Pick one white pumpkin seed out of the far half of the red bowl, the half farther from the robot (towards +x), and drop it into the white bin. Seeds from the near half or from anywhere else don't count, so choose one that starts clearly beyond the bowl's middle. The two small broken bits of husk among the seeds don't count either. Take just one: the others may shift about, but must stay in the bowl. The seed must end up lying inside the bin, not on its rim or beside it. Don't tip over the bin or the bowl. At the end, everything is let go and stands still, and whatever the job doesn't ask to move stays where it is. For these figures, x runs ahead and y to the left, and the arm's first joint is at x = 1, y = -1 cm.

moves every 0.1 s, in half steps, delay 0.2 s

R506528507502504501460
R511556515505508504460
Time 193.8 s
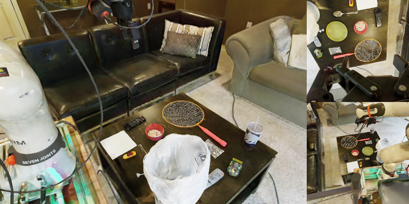C536 R474568437513597519453489588084e393473337

R517584522507512505460
R512576523507510505460
R513582525507512505460
R514582528507514505460
R516588529508516506469
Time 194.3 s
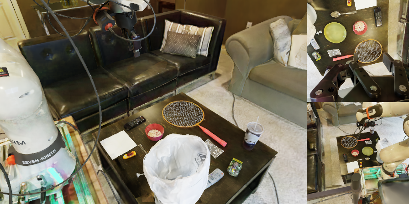C536 R476579439511597520457487589040e399471341

R514572523507512505479
R517576522507514505489
R518580523505514504500
R519588526507516505500
R515574522505514504500
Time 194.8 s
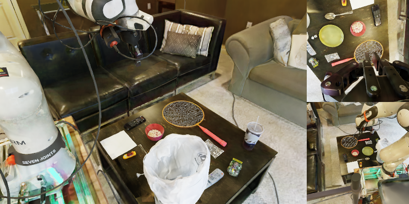C536 R478593443510597523463483591009e410470351

R517578522505514504500
R518580525506514502500
R522588529504516502500
R519572526504512502500
R520578528504512502500
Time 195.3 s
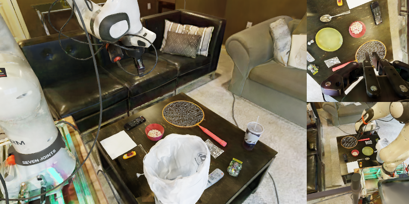C536 R480607446511596524470480593009e422471361

R523580534504514502500
R524588534502516501500
R520574528502512501500
R520580530502512501500
R521582533500514500500
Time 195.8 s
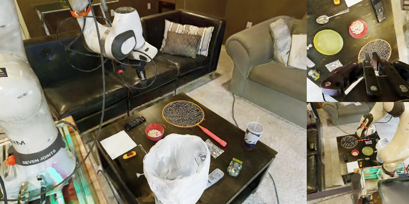C536 R483623449512596524478479595009e436477373

R522590535501516498500
R519574532499512497500
R522580531499512497500
R524582530498512495500
R528590532498514495500
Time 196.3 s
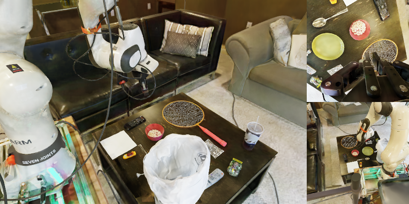C536 R485637453514597522485480597009e443486386

R523576527498512495500
R522580529496514494500
R525584528497516492500
R528592532496518489500
R523576527497514492500
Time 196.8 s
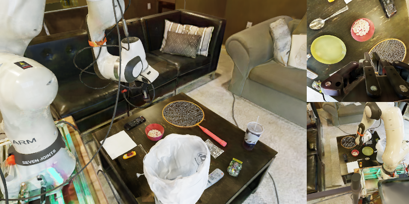C536 R487651456517597517491484598009e443497400

R523582527496514489500
R527584529494514489500
R529592530495516487500
R525576528496514489500
R523582527495514487500
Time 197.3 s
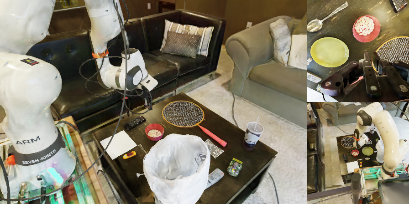C536 R489666459523597512499488599009e438510413

R528584527493516486500
R529592528492518483500
R523578523492514488500
R522582525490514487500
R523586523490516487500
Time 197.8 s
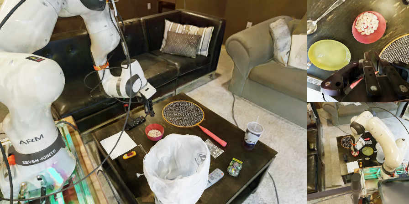C536 R492679462530595506505492600009e432525422

R527588524489518485500
R523576523491514485500
R521572522491512485500
R518564519492512488500
R519556517494510489500
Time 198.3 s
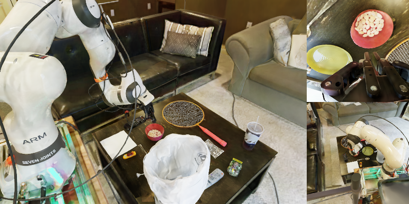C536 R494694464538593498513497599009e423543428

R517546516495510491500
R516538513495508491500
R515532511494508493500
R511526509496508494500
R509522508495508496500
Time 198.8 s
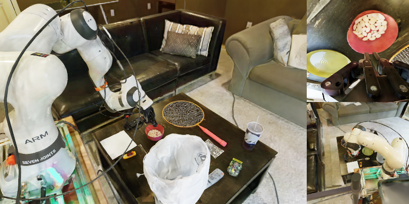C536 R496702466542591495516499599009e418553429

R508522508495508496500
R508520508495508496500
R507516505497506497500
R505510504497506497500
R506506502
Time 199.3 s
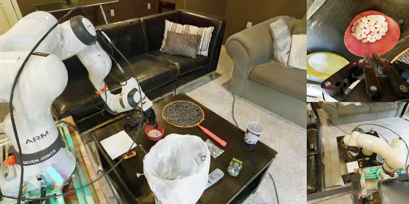C536 R496705467544590492518500598009e417558428

R504502502
hold
hold
hold
hold
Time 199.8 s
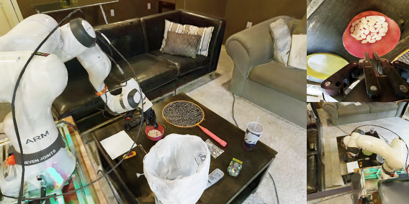C536 R497706467544589491519500598009e416560428

hold
hold
hold
hold
hold
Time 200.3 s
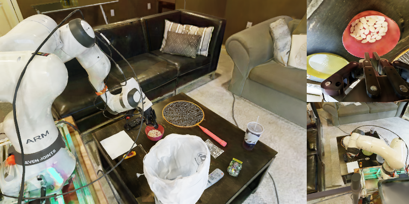C536 R497706467545589490520501598009e416562428

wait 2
R506528502500504500500
R512552503500510500500
R512554503500510500500
R519560506502512501500
R523558508502514501500
R520546509502512501500
R515542511502508501500
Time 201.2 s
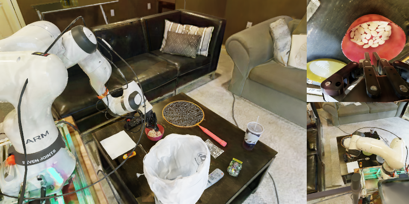C536 R498714467544589486527501596009e417568427

R509538508e532534487
R506530507e530522491
R507526505
R505524504
R502522505
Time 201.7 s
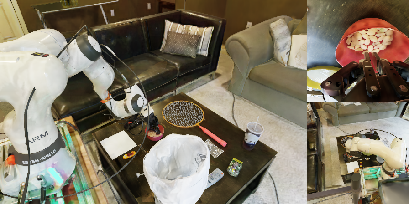C536 R500719468544588485530500595009e420575425

R498522504
R498520504
R499518502
R499516502e530500496
R499514502e532498496
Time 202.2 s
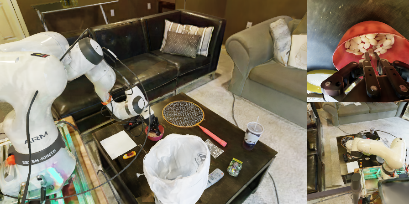C536 R500722468544589485531500595009e422577424

R499514502
R499510502
R497510503
R496510500
R494510499501500503518
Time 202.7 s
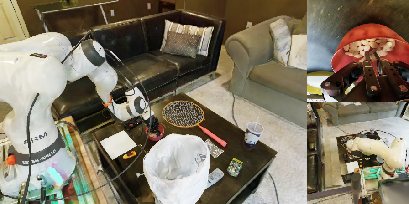C536 R500723468545588485530500595009e423578424

R494510499501500503518
R494512499501498503514e527494498
R494512499500498504505e529494497
R494512499
R492512499501500507500
